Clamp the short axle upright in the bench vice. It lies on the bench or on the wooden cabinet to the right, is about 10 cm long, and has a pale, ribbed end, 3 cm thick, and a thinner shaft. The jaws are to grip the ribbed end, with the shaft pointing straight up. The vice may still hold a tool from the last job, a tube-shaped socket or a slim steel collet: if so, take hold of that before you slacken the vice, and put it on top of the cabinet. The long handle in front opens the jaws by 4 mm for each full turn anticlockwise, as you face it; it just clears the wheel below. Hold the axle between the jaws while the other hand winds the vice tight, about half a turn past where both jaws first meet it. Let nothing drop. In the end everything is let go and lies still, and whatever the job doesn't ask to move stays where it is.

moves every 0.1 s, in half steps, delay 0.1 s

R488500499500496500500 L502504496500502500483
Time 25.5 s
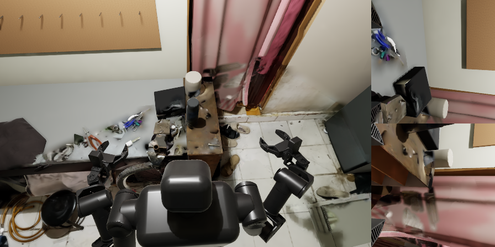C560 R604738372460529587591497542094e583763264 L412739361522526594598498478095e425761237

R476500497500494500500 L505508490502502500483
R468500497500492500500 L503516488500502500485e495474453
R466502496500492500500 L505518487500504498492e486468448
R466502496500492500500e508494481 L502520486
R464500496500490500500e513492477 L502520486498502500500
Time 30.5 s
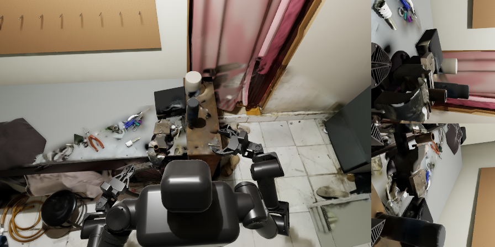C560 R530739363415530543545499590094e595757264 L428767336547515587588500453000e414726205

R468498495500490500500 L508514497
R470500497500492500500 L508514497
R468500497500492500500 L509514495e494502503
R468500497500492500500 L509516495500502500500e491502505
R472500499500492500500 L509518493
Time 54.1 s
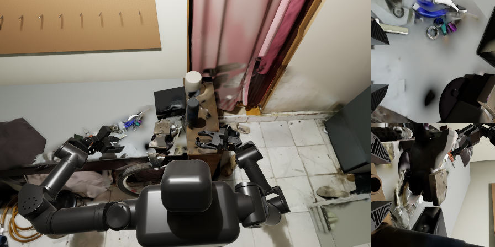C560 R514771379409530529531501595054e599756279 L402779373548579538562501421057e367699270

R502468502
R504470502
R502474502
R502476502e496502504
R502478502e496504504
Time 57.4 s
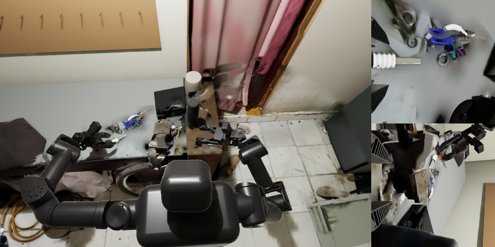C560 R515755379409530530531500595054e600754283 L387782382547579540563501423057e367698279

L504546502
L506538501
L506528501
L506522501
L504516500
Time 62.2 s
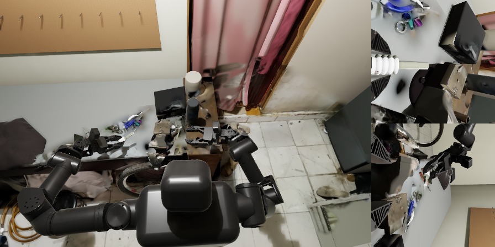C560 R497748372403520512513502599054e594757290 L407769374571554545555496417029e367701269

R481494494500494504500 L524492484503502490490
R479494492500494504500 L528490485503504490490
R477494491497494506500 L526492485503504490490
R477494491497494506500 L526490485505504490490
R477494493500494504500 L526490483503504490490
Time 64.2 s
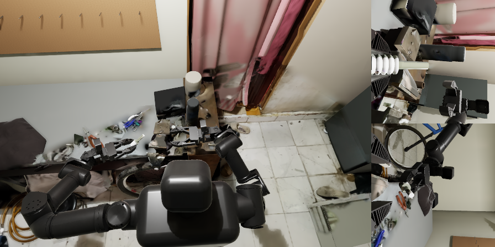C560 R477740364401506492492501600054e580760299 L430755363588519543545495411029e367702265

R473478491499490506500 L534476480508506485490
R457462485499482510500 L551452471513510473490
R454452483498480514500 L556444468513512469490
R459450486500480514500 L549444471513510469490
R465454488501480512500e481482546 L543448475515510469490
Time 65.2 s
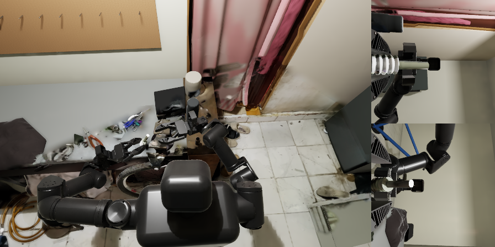C560 R462722359406490466466497594054e569756314 L447732354591472529531501405029e368704280

Re508494505 L500506498
L502504496
L500502496
L500502496
L502502498
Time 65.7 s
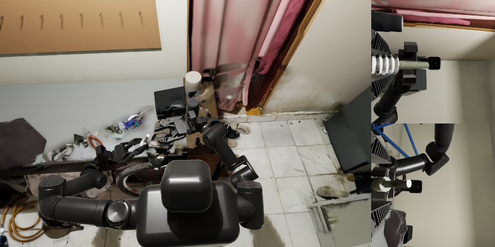C560 R462722358407490465465497594054e569755315 L447732354591471530531500405029e368704281

hold
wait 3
R490500495500500500488
R481498492502500500488
R475498489502500500491
R477496489e509488513
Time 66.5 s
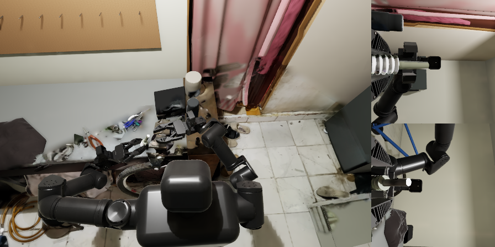C560 R459722358407490466466497594045e568755315 L447733354591471530531500405029e368704281

R481496490504500500500e514486518
R490502495
R489500495
R488498497
R487498495e507490513
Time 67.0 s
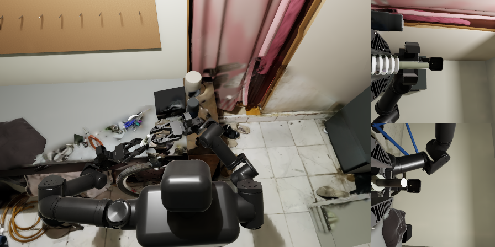C560 R456722357407490466466495594043e569754317 L447733354591471530531500405029e368704281

R487500495e511488513
R489502495
R490500495
R490498495
R490498495
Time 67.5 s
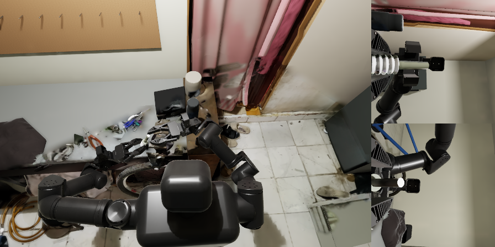C560 R453721356407490466466495594043e570752319 L447733354591471530531500405029e368704281

R490500495e509488513
R492500497e513486513
R494502497
R492500495
R490500495
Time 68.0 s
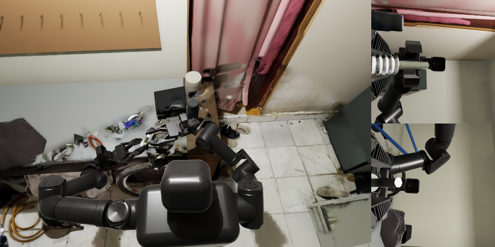C560 R451721355407490466466495594043e571751321 L447733354591471530531500405029e368704281

R489498495
R490498495e503490510
R490500497e507488513
R494502497500500498460
R498502498500500498460
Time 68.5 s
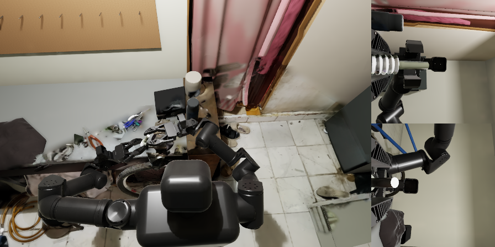C560 R449721354407490466466495594039e571749322 L447733354591471530531500405029e368704281

R500500498500500500466
R500500498500500500478
R500500498500500500478
R500500498500500500478
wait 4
L498500500500500500527
L498500500500500500527
L500500500500500500525
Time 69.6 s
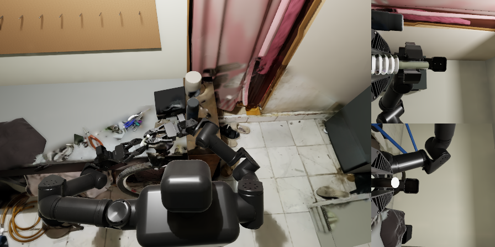C560 R449721354406491466466496594023e571749322 L447733353591471529530500405037e368704281

L500500502500500500512
L498500500
L500500500
hold
hold
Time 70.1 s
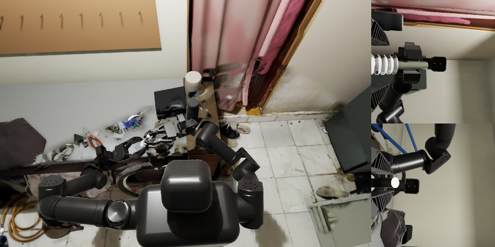C560 R449721354406491466466496594023e572749322 L447733353591471529530500405055e368704280

R502500502500504496490 L492504497
R502504502501508492490 L486506496500498504500
R508512501502516484490 L476510495497494510500
R510518499502522478490 L473508493495494513500
R512520497502522478490 L475504493492492517500
R513520495500518482490 L480502496494490519500
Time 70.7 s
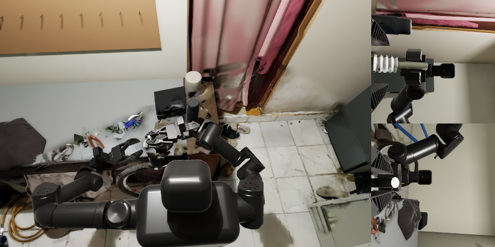C560 R450725355402504478478499598023e577748321 L443735352592480533533498406055e367703272

R512518497500516486490 L482498498494490517500
R510516499502514486490 L487498495494492515500
R508514499502514486490 L489496493496492514500
R508512499501512488490 L491498493496494514500
R508510499501512490490 L491500493495494513500
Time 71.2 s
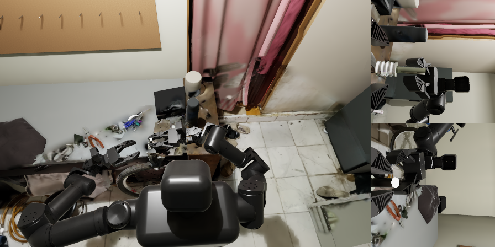C560 R452730354402517492492501600023e582747320 L439737351591496541541498409055e368703254

R506506501501508494490 L494500495497496508500
R504506498501506494490 L496500496497498506473
R506510503501508492490 L495504493497496510473
R506508501501508492490 L493502491497496510478
R506506503501508492490 L495502493497496508492
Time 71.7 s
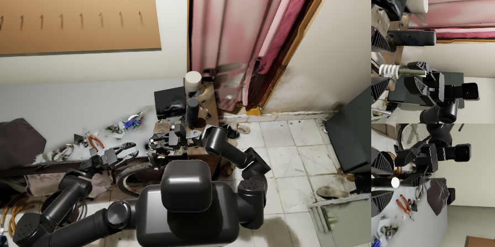C560 R454733354403525499500502600023e582747320 L437737349590505544544499410033e370702246

R504504502501508494490 L497502494497496508500
R502502502501508494490 L497502494495496510500
R502502500500506496490 L497502494497498508500
R502502500500506496490 L497502494497498506471
R504506500501506494490 L497504494495496508471
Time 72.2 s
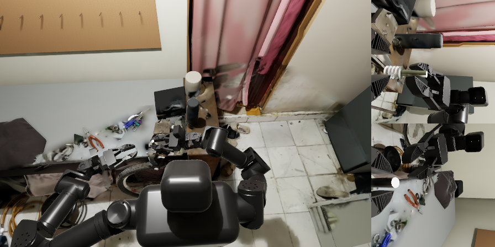C560 R455735354405530506506501600023e582747320 L436738348588513547547499412026e372701241

R502506500501506494490 L495504493497496508479
R504504500501508494490 L495502493497498508500
R504502500501508494490 L495504493497496508500
R502504500501506494490 L497502492497496510500
R502504502500506496490 L497504492497498508500
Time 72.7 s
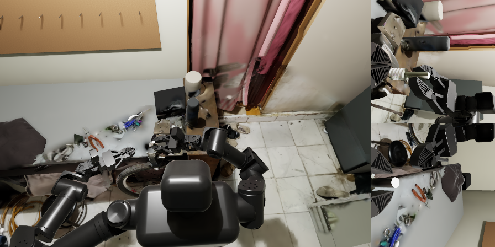C560 R456737354408536511513501599023e580748321 L434739347585520549550500414000e374700236

hold
hold
hold
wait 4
L500508498498498500500e502500496
L505528490496494502500e507504487
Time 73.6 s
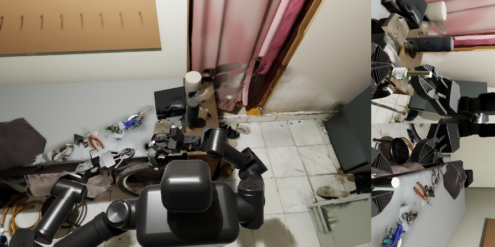C560 R456737354408537513515500599023e579748321 L434739346584523550551500414000e375699234

L512554479494490503500e515510475
L522572466493486505500e522516464
L531582457493482505500e529520455
L546580451494480501500e536524448
L562570450496478500500e542528446
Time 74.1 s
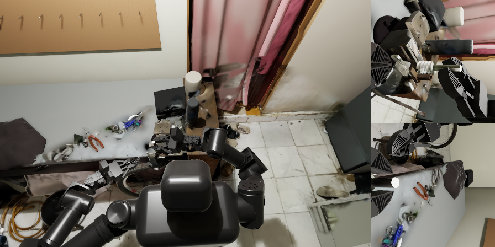C560 R456737354408537513515500599023e579748321 L437754340577529557559500420000e379702228

L574552452500478496500e548530445
L583528459503478494500e554530446
L586504471507476491500e558530448
L584480483511474489500e560530452
L575462492511474487500e559526458
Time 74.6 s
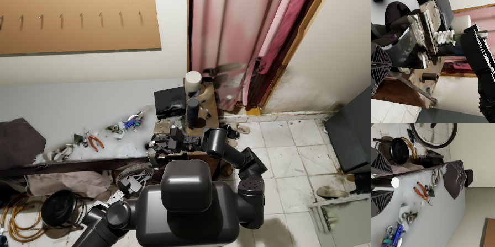C560 R456737354408537513515500599023e579748321 L456765329562527574576501436000e392709213

L562450501513478487500e552522465
L548450505513480489500e545520475
L531456507509484491500e534514482
L519470506505490492500e521508490
L508486503e508504497
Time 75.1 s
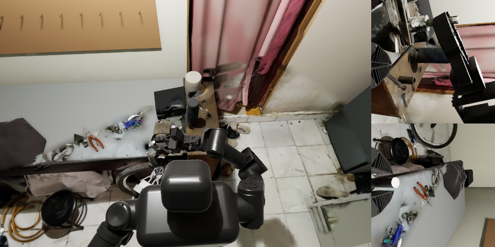C560 R456737354408537513515500599023e579748321 L468755329549515586587500450000e404714206

L502496500
hold
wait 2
R500504500 L502500504
R500508500 L503500506
R500510500502500502490 L505500509
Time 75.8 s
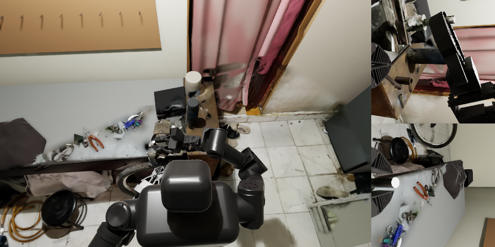C560 R456737355408537514515500599023e579748320 L469754330549514586587500451000e404715206

R500512500 L505500509
R500512496 L503498506
R498510498 L503498506
R500510498 L505500509
R500512498 L505500511
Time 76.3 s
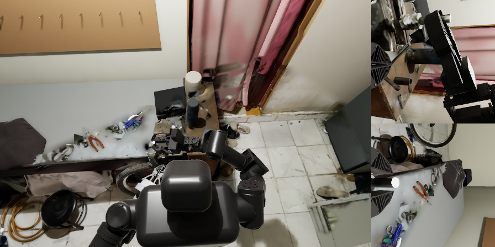C560 R456739355408536514515499599023e580749319 L470755331548514586587500451000e405717206

R500514500 L505498509
R500512500 L503498506
R502512500 L503498506
R502512500 L505500509
R500514500 L505500509
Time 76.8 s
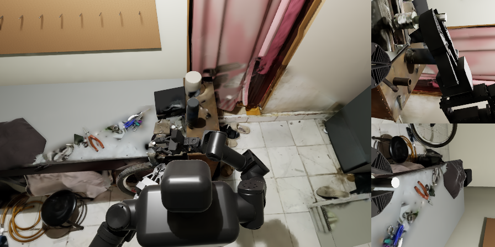C560 R456741355408536514515499599023e581749318 L470755333548514586587500451000e405719207

R500514500 L505500509
R500512498 L503500506e489508511
R502512500 L503498506e489508511
R502512500 L505500507
R502514502 L505500509
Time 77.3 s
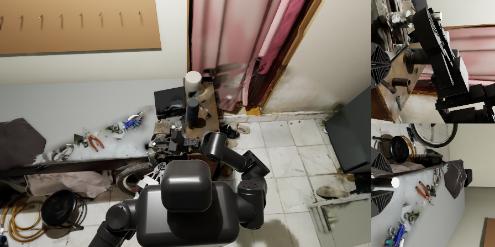C560 R456743354408536514515499599023e582749317 L471755335548514586587500451000e404721209

R500514500 L505500509
R500512500 L505498509
R500512500 L505498509
R502512500 L505498509
R502514500 L505500509
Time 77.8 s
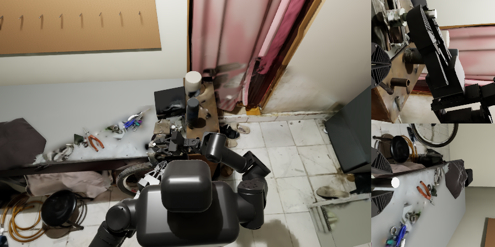C560 R456745355408536514515499599023e583750316 L472755337549514586587500451000e404724210

R502514500 L505500509
R500510500 L501500506
R500510500 L501500506
R500508502 L503500508
R502510500 L505500511
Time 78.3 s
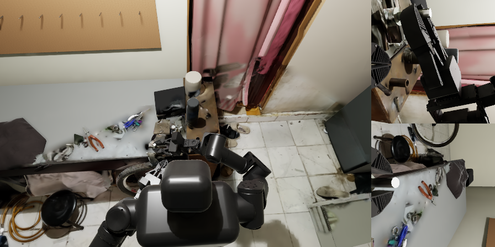C560 R456747355408536514515499599023e583750316 L473755338549514586587500451000e404727211

R502510500 L505500511e493512513
R500510500 L503498506e491508511
R500506500
R502504500
hold
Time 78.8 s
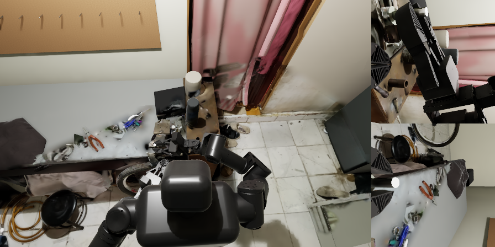C560 R456748355408536514515499599023e584750315 L474755340548514586587500451000e403729213

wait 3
L512528499
L524556499
L528570497
L520572498
L514576500
L510576499
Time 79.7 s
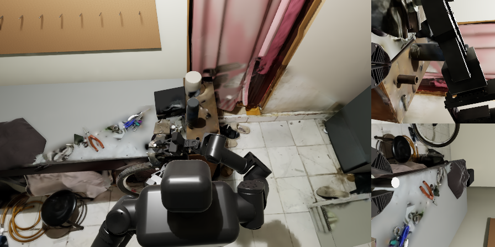C560 R456748355408536514515500599023e584750315 L479768339549513586587500451000e407736216

L506576499
L500578498
L498578500
L482574500
L468570501
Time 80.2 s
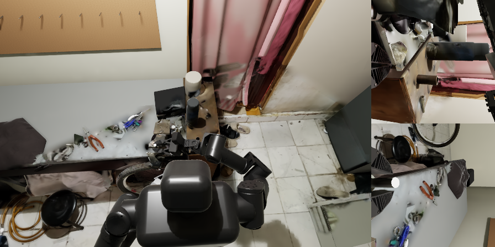C560 R456748355408536514515500599023e584750315 L479785339549513586587499451000e411743219

L460566502
L447550504
L433536507
L427526508
L425512508
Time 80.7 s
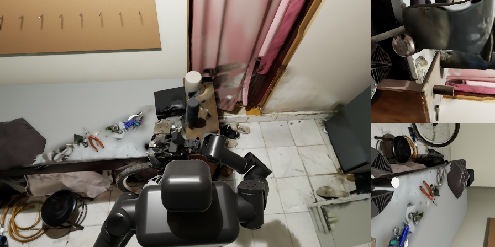C560 R456748355408536514515500599023e584750315 L468797340549513586587499450000e408745223

L422500510
L422494510
L419470507
L415444507
L437416507
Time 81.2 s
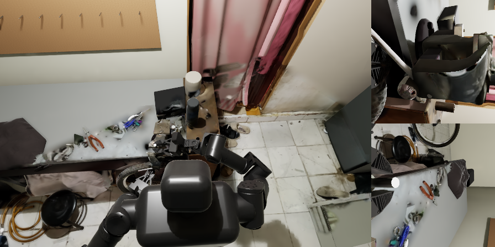C560 R456748355408536514515500599023e584750315 L452796341549515586587499451000e401740224

L459402506
L480392502
L488390499
L502384500
L510386497
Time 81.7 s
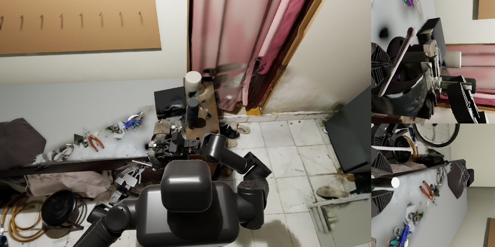C560 R456748355408536514515500599023e584750315 L441771342548515587588499452000e389720221

L539404494
L563424493
L575456492
L577478492
L575494492
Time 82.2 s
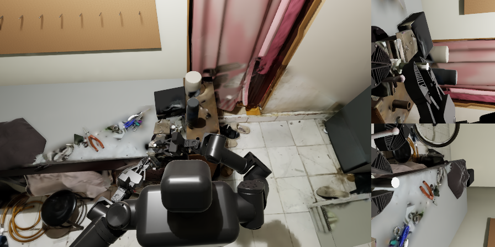C560 R456748355408536514515500599023e584750315 L451753342548515587588500452000e388711218

L575500492
L575506492
L573508494
L563528495
L553546496
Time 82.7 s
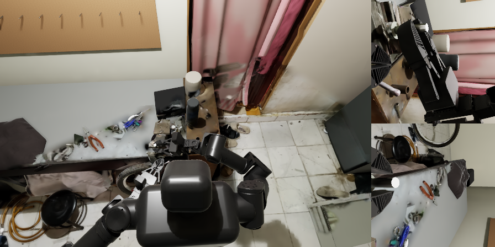C560 R456748355408536514515500599023e584750315 L470755340548514587587500451000e388723223

L541558496e525554511
L530564497e527548507
L522570498
L518574498
L512574499
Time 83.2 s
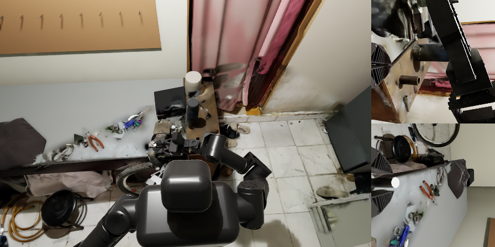C560 R456748355408536514515500599023e584750315 L478768339549513586587500451000e394734225

L508578499
L504576498
L490574501
L476574501
L470572503
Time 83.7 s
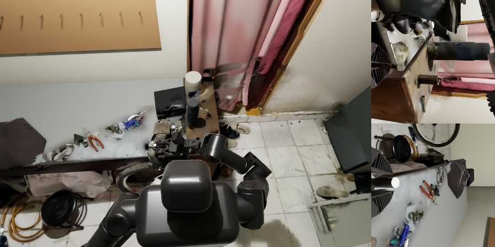C560 R456748355408536514515499599023e584750315 L479786339549513586587499451000e401743227

L453556503
L437542505
L433536507
L429522506
L423506508
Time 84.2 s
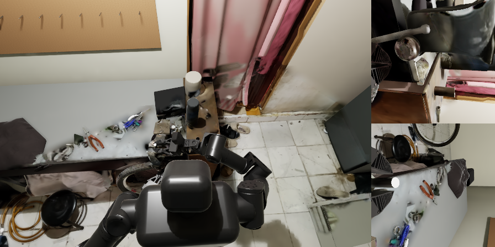C560 R456748355408536514515499599023e584750315 L468797340549513586587499450000e400744229

L421500509
L415480509
L408458510
L426424510
L451404507e446414500
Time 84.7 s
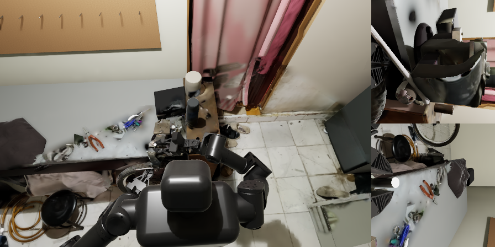C560 R456748356408536514515499599023e584750315 L447793341549515586587499451000e388733232

L475392503e454410499
R498500496 L486392502
R498500496 L502386500
R498500496 L512384499
R498500496 L537400494
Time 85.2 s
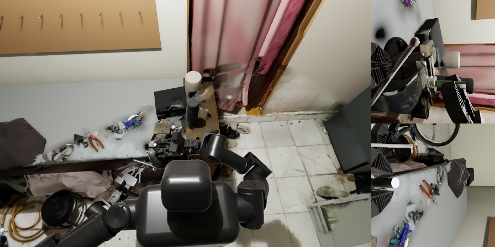C560 R457748356408536515515499599023e584750315 L441768342548515587588500452000e378713232

R498500496 L557416492
R498500496 L573448492
R498500496 L577474492
R499500494 L573488492
R499500494 L547492495
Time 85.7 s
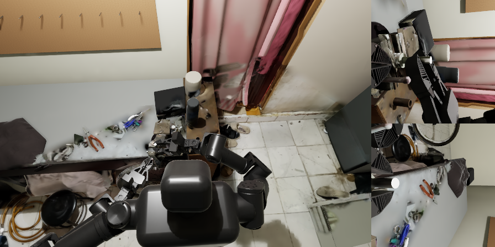C560 R457748356408536515516499599023e584750315 L455755341547515587588500452000e377707232

R499500494 L539494496
R499500494 L539500496
R499500494 L539500494
R499500494 L533500496
R499500494 L526498497
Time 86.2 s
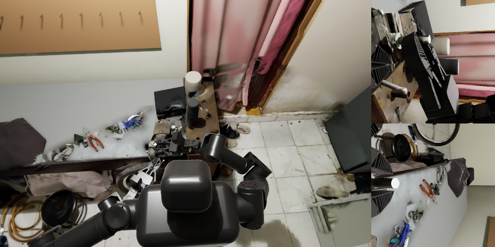C560 R457748356408536515516499599023e584750315 L463755341548515587588500452000e376712237

R499500494 L522498498
R499500494 L518498498
R499500494 L514498498
R497500494 L514500498
R497500494 L514500498
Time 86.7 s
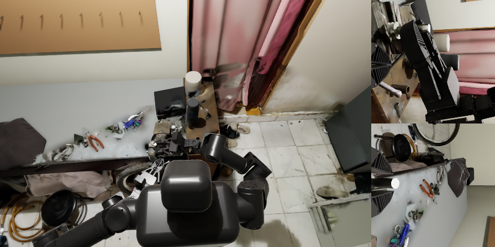C560 R457748356408536515516499599023e584750315 L468756340548514586587500451000e376717238

R499500494 L512500497
R499500494 L508498499
R497500494 L504498498
R497500494
R499500494
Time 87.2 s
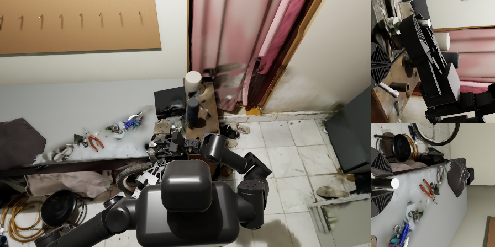C560 R457748356408536515516499599023e584750315 L470756340548514586587500451000e377719238

R499500494
R497500494
R497500494
R499500494
R499500494500498502528
R497500494500498502528
R499502494498498500525
R500504500500500498510
R500500504
hold
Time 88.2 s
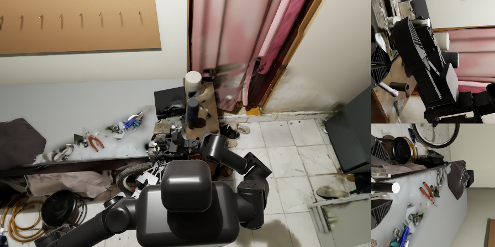C560 R456748355408536513514500599049e584750315 L470756340548514586587500451000e377719238

hold
hold
R506492501 L493496491
R512482499 L486494482
R516476500 L482494478
R516478502 L483496476
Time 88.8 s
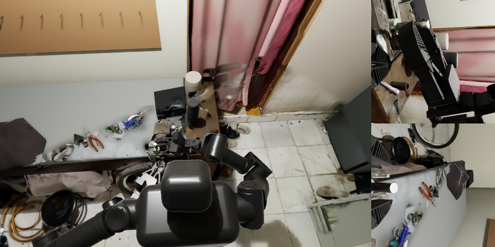C560 R457746354408536513514500599049e585749316 L469755337549514586587499451000e376714237

R512484501 L488498483
R526460499 L480478480
R543434495 L471456475
R550418501 L466446476
R548420501 L468444484
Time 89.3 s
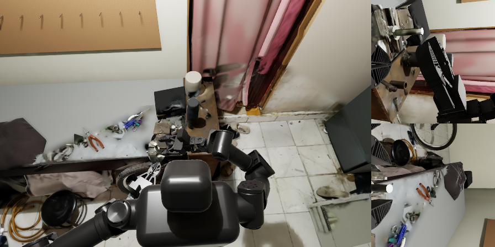C560 R464736353408536513514501599049e586747317 L464748332549513586587499450000e377703232

R530452503e495494511 L479466494
R510478505 L490490499
hold
hold
hold
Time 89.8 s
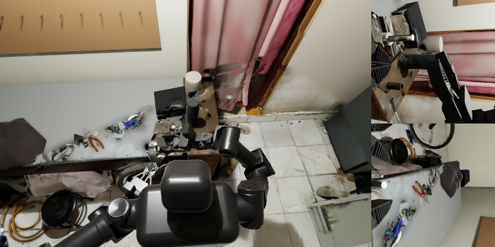C560 R469728353408536514515499599049e586746319 L461743330549514586587500451000e380694224

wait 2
L498500502500500502540
L500500502500500502540
L502500500500500500540
L502498500500500498526
L502498500500500500513
L500502500500500500506
